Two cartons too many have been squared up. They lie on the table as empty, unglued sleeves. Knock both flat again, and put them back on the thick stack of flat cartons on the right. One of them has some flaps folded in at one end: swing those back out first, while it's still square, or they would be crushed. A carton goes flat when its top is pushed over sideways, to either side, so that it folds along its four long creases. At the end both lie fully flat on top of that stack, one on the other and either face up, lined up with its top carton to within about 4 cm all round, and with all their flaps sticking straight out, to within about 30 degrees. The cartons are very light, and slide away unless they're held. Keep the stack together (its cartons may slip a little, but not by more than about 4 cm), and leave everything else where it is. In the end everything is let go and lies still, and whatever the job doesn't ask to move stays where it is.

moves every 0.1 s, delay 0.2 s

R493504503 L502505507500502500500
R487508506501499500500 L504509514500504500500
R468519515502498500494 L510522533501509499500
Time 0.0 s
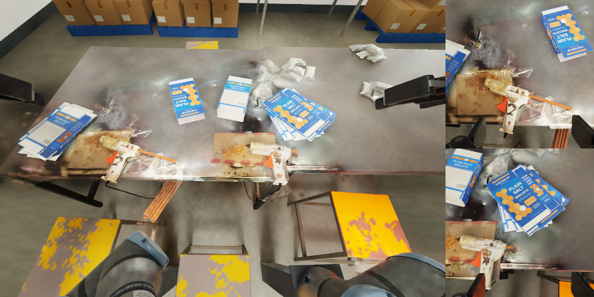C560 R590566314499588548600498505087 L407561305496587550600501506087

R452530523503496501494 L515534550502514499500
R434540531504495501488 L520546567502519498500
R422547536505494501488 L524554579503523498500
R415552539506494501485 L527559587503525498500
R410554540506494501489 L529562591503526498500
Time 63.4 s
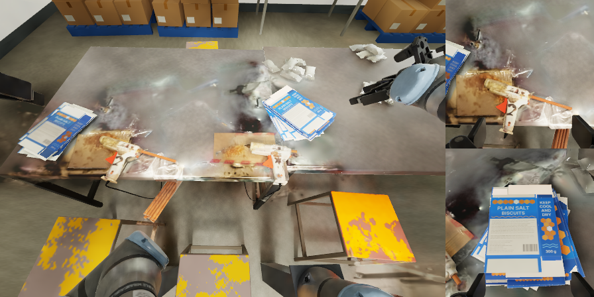C560 R614604364463582544576500565087 L406561305496587550600501505088

hold
hold
hold
hold
hold
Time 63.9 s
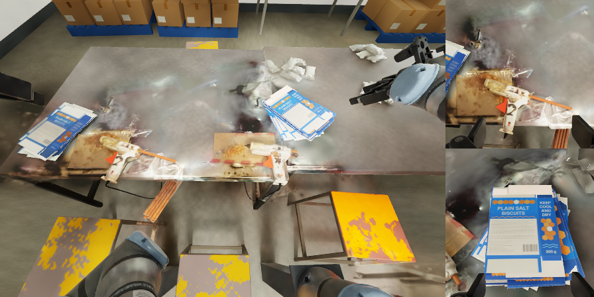C560 R614604364463582544576500565087 L406561305496587550600501505088

hold
hold
hold
hold
hold
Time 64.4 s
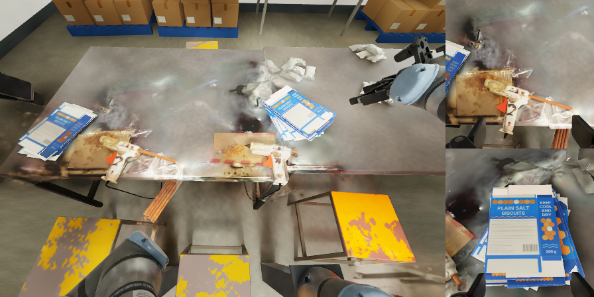C560 R614604364463582544576500565087 L406561305496587550600501505088

done
